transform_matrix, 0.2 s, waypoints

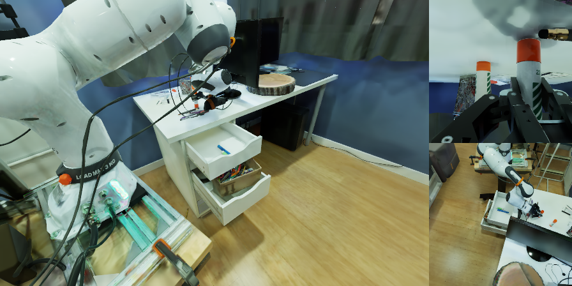R 640 312 55, 15 85 -50, -98 17 0, 27. Camera -40 -475 431, 59 57 -57, 66 -75 -7
matrix: -0.087 -0.985 0.151 0.640 -0.494 0.174 0.852 0.312 -0.865 -0.001 -0.502 0.055; gripper: 0.027

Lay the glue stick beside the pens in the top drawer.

matrix: -0.086 -0.985 0.148 0.629 -0.498 0.172 0.850 0.284 -0.863 -0.001 -0.506 0.104; gripper: 0.000
